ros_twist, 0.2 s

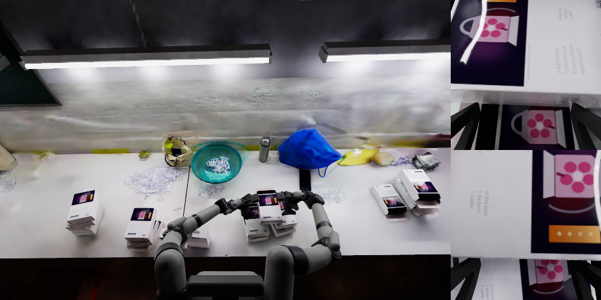R 470 -305 126, -5 52 -85, 100 7 -2, 83. L 465 -161 124, 7 -78 -62, -100 -9 1, 83. Camera -90 -18 1289, 65 2 -76, 0 -100 -3

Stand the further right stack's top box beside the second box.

right_twist: {linear: {x: -0.019, y: 0.036, z: 0.012}, angular: {x: -0.03, y: 0.01, z: -0.02}}
right_gripper: {position: 0.084}
left_twist: {linear: {x: -0.015, y: -0.004, z: 0.011}, angular: {x: 0.00, y: 0.00, z: 0.00}}
left_gripper: {position: 0.084}
